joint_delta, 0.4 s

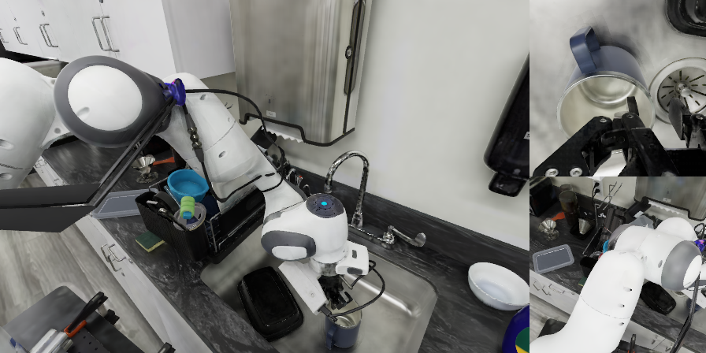R joints -15 51 -20 -105 43 158 -37, 525 -385 -45, 13 -8 -99, 50 86 0, 36. Camera 77 -478 605, 73 46 -51, 51 -86 -4

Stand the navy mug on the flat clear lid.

R487523513522510515496501
